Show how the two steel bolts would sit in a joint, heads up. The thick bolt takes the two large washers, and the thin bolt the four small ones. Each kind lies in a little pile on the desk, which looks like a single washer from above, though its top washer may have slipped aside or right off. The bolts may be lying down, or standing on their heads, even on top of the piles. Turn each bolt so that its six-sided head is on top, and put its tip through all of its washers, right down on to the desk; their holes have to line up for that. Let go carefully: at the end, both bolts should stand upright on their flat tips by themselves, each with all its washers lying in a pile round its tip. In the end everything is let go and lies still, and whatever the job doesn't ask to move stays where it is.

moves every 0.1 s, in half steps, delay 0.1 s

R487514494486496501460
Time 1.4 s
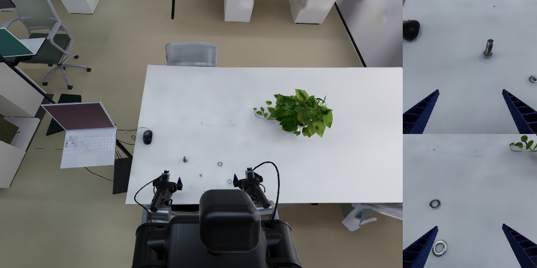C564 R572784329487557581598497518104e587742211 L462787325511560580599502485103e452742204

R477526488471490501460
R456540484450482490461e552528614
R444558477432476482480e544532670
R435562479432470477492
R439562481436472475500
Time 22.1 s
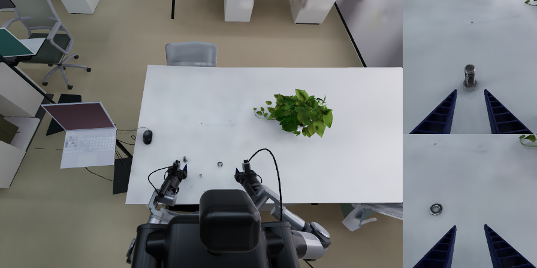C564 R569785337485561578598499520046e625728240 L478800350529545584595500468046e443749229

R510502487
hold
hold
hold
L505508515
L509514527
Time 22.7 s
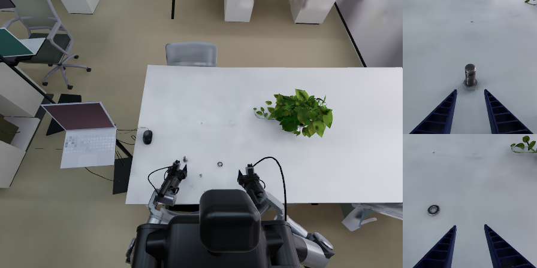C564 R572784334486557581598499518046e625727231 L478800350529546584594500467046e442749230

L512514526
L509512520
L508510514
L506508513
L507506511
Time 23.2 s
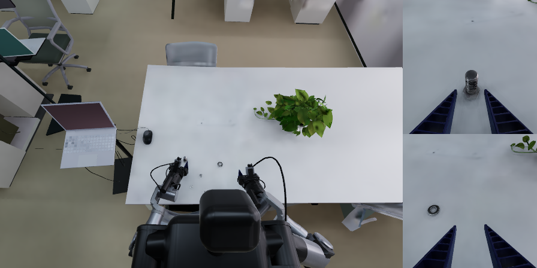C564 R572784334486557581598499518046e625727231 L480803356529546584594500467046e444750236

L505506510
L505504510
L505506510
L508504510
L507502504500500500460
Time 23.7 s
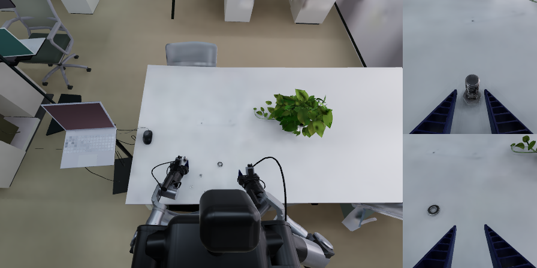C564 R572784334486557581598499518046e625727231 L481805358529546584594500467046e445750239

L504500500500500500460
L502500501500500500469e491498504
L500500500500500500482e491498504
L501500498500500500482
L500500500500498500482
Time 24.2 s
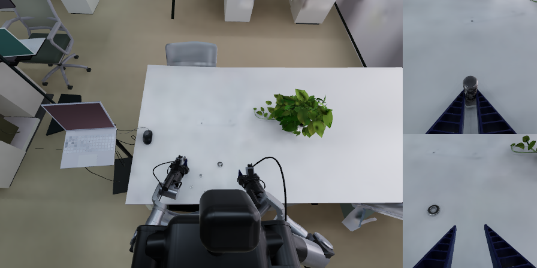C564 R572784334486557581598499518046e625727231 L481805359529546584594500467018e445750240

hold
hold
hold
hold
L499484497497500501490
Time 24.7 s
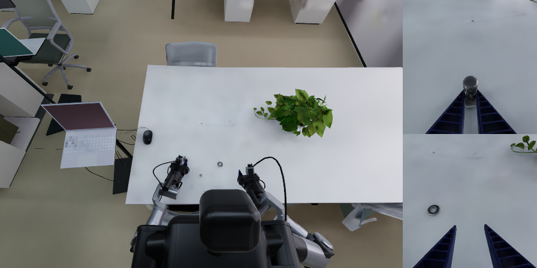C564 R572784334486557581598499518046e625727231 L481805359529546584595500468018e445750239

L499470497494500501490
L490462489476492509490
L483466478454484514490
L486468470438478513490e512496580
L480478467427476516490e499480631
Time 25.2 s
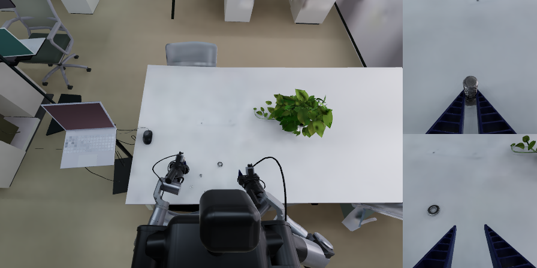C564 R572784334486557581598499518046e625727231 L479802353519569570597499475018e449750244

L476484462419478518490e510464659
L478486459413476515490e524442667
L477486465423468507490
L478490470435460502490
L485500467454442495490
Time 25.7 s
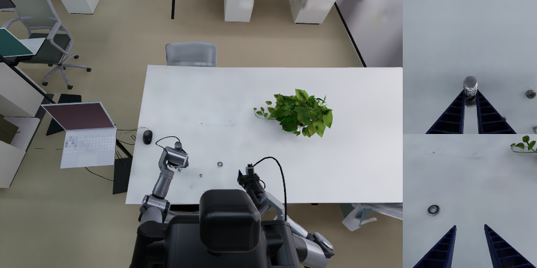C564 R572784334486557581598499518046e625727231 L473800341500600509600500501018e452740276

L491498473469426493490e486468534
L490500470476420490490e457478516
L480498476479420492490
L486500473481420486490
L486502473483418482490
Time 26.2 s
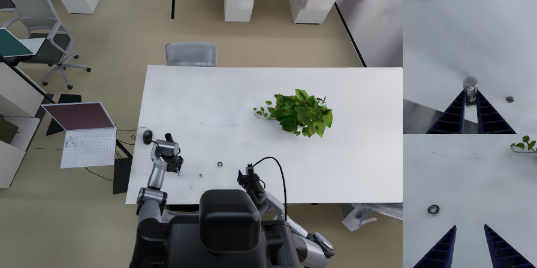C564 R572784334486557581598499518046e625727231 L470799334514598485575499566018e448734282

L485500474488418481490
L488498474492418479490
L485500474495418478490e466538414
L491502476497420477490e472538401
L484524481500440484490
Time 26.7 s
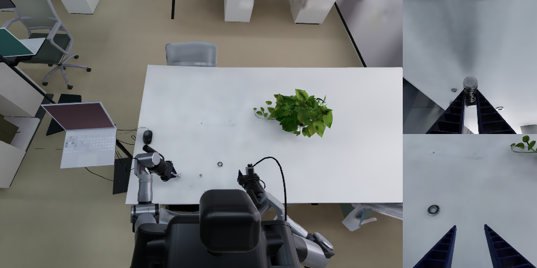C564 R572784334486557581598499518046e625727231 L467799327541591498506500600018e441742267

L494542487503460488490
L500544493500480493490
L502540497499494497490e478496486
L502528501e471490494
L497522493
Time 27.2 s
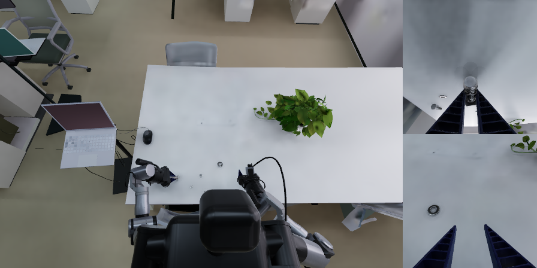C564 R572784334486557581598499518046e625727231 L466808325547588510481499598018e439746254

L501508498
hold
L500502500500500500528
L500502500500500500528
L501502498500500500521
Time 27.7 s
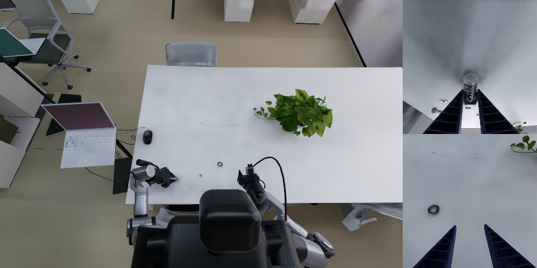C564 R572784334486557581598499518046e625727231 L466810325546588510481499598032e438746254

hold
hold
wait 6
L500484500
L500468500499504502500
L497464501499526509500
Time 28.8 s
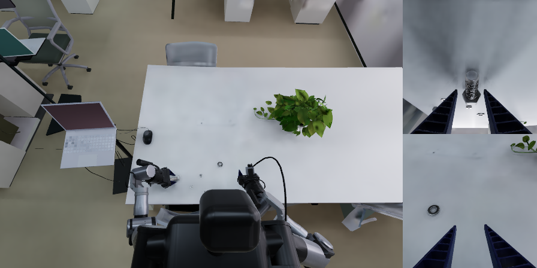C564 R572784334486557581598499518046e625727231 L466808324546588509482500598044e437745255

L495464504501548514500e462464559
L499480506502566520500e463452576
L493498500503578525500
L498500499506580525500
L494498501510578525500
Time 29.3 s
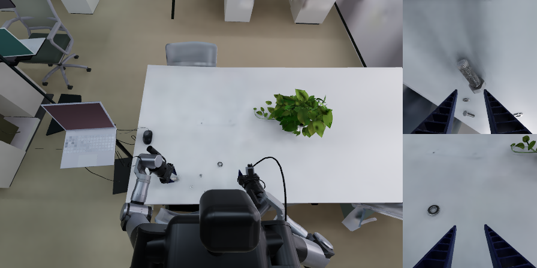C564 R572784334486557581598499518046e625727231 L466803324530595489536499593044e432737269

L494498501514580523500e488464539
L495496504518580520500e479466530
L493498503520582517500
L498498503520582513500
L498498503513580506500
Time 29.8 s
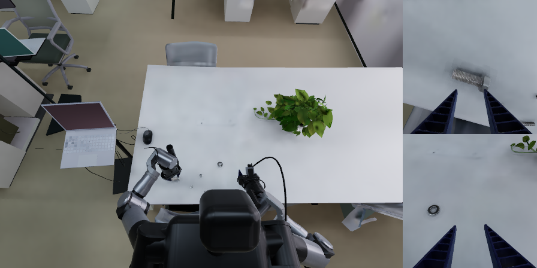C564 R572784334486557581598499518046e625727231 L465804324504600492591499542044e430730277

L501496503506580501500e483468520
L498496503494580501500e496462537
L493498503486582503500
L492498505484580507500
L496498502485580509500
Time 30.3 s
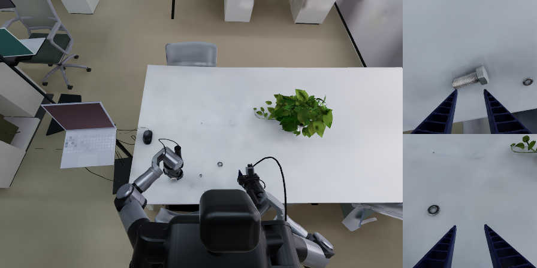C564 R572784334486557581598499518046e625727231 L465803324497599489594499465044e430724284

L498496503485580512500
L496498502487580513500
L496498502491578515500e527472533
L496498502492578516500e520472529
L496496507496560514500
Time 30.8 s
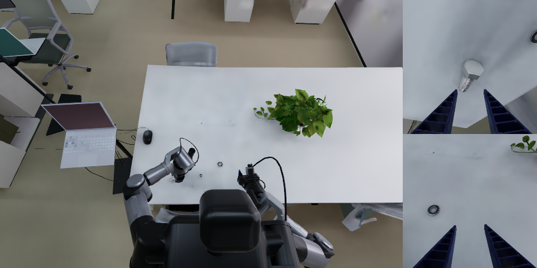C564 R572784334486557581598499518046e625727231 L465804324476596487543499410044e438719292

L500496504499540509500
L501496503500520504500
hold
L498498503
L496498502
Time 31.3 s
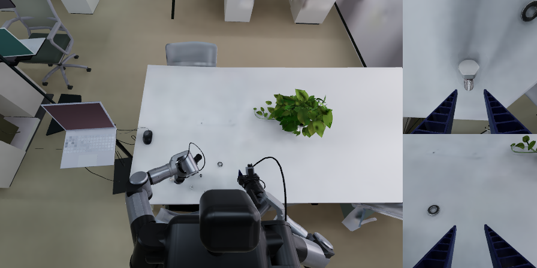C564 R572784334486557581598499518046e625727231 L465803324468595493519499402044e440718294

L498498503
L498498503
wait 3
L502512501
L503522502500502500500
L504524500
L501522498
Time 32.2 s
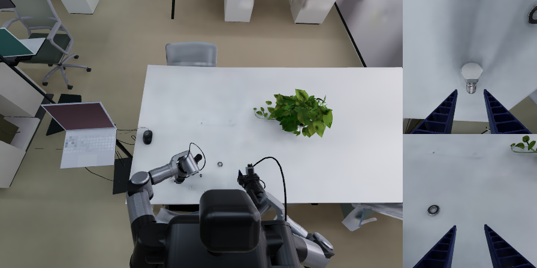C564 R572784334486557581598499518046e625727231 L465805325468594494518500402044e441718294

L501516498e503492507
L500514496e502490508
L496510502
L497512501
L500514500
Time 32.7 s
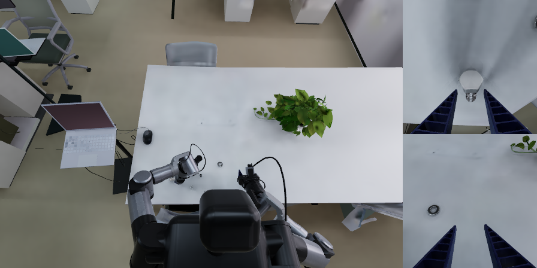C564 R572784334486557581598499518046e625727231 L465809325468594494518500402044e443718295

L502512497
L500508496500502500460
L502504497500502500460
L502504497498500499470
L502504497498500499482
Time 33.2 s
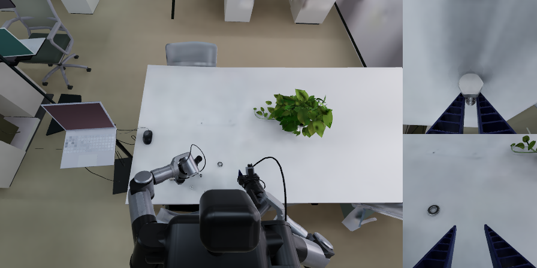C564 R572784334486557581598499518046e625727231 L465811325467594494517500402019e443718295

L502502497501500498482
L502502497501500498482
L502502497
hold
hold
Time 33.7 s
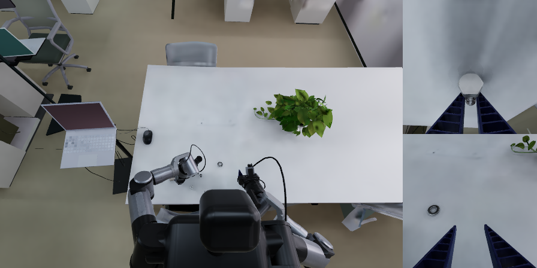C564 R572784334486557581598499518046e625727231 L465811325468594495517500402019e442718295

hold
L501482498
L501462498
L523442519504494486490
L550432538509490470490
L590456564517480445490
L621482579523472428490
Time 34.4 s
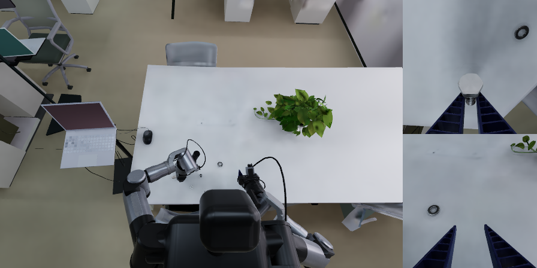C564 R572784334486557581598499518046e625727231 L473801329485599496524499403019e437715294

L624492581528470423490
L624494581531468423490
L625494579534468425490
L625494579539468428490
L622498573542470432490
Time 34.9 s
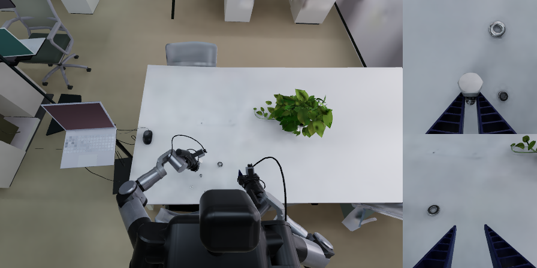C564 R572784334486557581598499518046e625727231 L508799351550581530550501413019e432724284

L616500571544470436490
L579508551532480456490
L543516529517488475490
L514508520510494492490e520500513
L507500504e509504501
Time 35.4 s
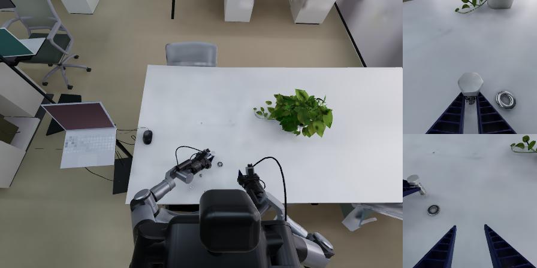C564 R572784334486557581598499518046e625727231 L529800364568543559565500424019e443737277

L501494506
L502494504
L502494504
L502492504
L501494503
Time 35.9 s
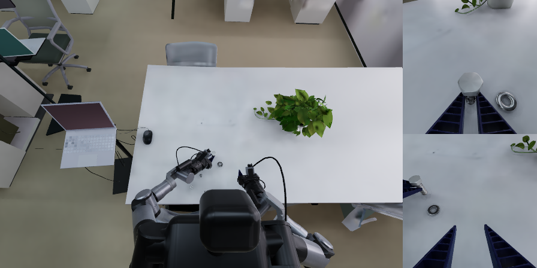C564 R572784334486557581598499518046e625727231 L530800364568542559566500425019e445738277

L502496501
hold
hold
L518500478
L534502460
L537504455496498495490
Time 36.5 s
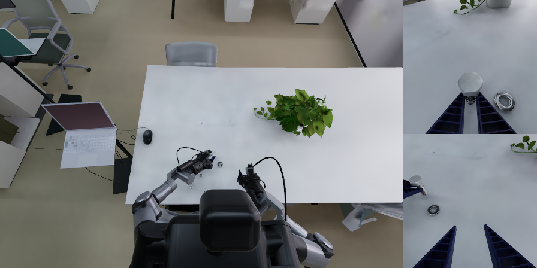C564 R572784334486557581598499518046e625727231 L532800362568543559565502424019e446740274

L524500468
L521500473
L521500478
L516502482
L512502484
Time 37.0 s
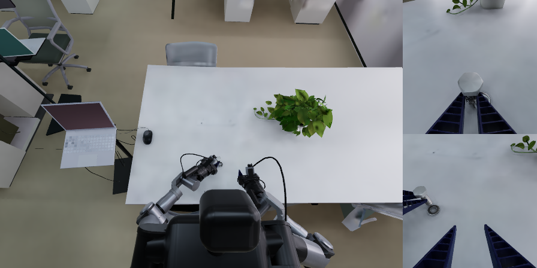C564 R572784334486557581598499518046e625727231 L538800355568542559565500424019e452746264

L511502486
L512500488
L510500487
L509500489
L506504494e495498504
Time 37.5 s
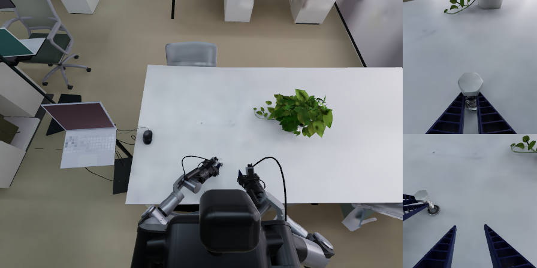C564 R572784334486557581598499518046e625727231 L540800352568542559566500424019e453748261

L504506498e492496509
L499508497
L499506497
hold
hold
